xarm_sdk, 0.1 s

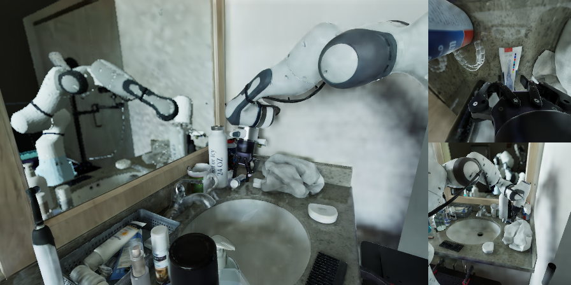R 632 -283 18, 4 23 -97, -100 2 -4, 57. Camera 274 455 397, 53 -81 -26, -84 -54 -3
arm.set_servo_cartesian([632.0, -283.4, 18.0, -177.6, 13.2, -90.6])
arm.set_gripper_position(555)

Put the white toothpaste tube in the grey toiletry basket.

arm.set_servo_cartesian([635.8, -285.4, 13.5, -177.0, 12.8, -90.5])
arm.set_gripper_position(520)
